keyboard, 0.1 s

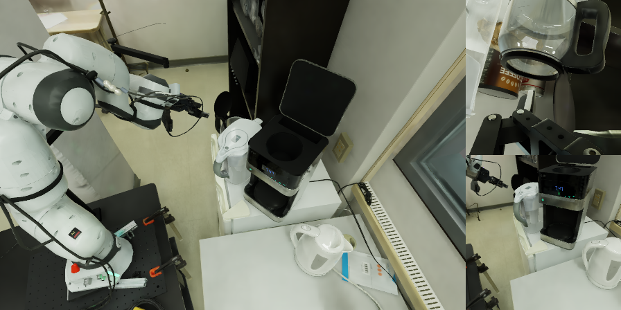R -123 724 796, 75 61 26, -45 17 88, 88. Camera 943, 0 80 61, 100 0 0

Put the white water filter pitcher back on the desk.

> a1 f1 s7 k4 q1
